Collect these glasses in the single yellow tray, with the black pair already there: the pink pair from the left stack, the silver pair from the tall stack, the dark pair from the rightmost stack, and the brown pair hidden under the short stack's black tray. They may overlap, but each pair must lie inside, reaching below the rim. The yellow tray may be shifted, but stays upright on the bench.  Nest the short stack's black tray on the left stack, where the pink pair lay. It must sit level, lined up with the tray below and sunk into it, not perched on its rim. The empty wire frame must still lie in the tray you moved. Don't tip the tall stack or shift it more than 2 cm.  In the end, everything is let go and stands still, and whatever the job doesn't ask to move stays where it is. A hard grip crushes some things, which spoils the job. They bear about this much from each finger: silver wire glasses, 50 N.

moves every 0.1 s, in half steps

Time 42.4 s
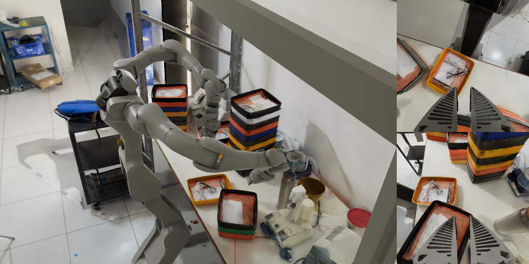C534 R562793575485582555596499527029e503697489 L508782632490599497437496578028e463667693

L538428545507538488500e483422484
L543426539506538485500
L543428539505538487500
L544434541503538486500
L546434542504538484500
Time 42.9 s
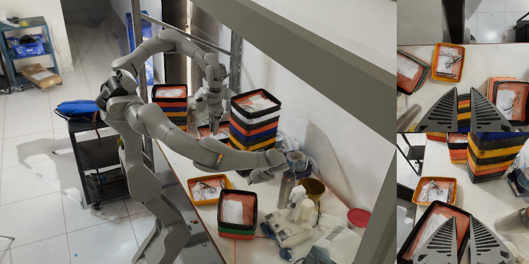C534 R562793575485582555596499527029e503697489 L517767640499600502463498593028e458655692

L544434541504538484500e478454491
L544434540502538486500e477452488
L549430539502538484500
L544434540502538484500
L541438536500536485500
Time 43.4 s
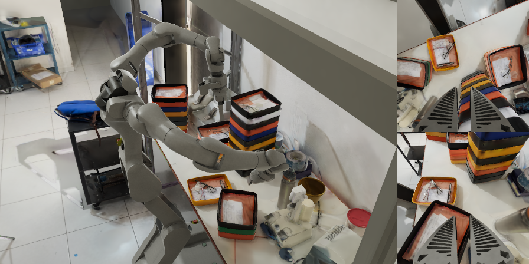C534 R562793575485582555596499527029e503697489 L529749650514599500499500600028e453647692

L541440538500536485500e483478500
L538444539500536485500e485482500
L538436539500536485500
L537440537499536487500
L532452539498536488500
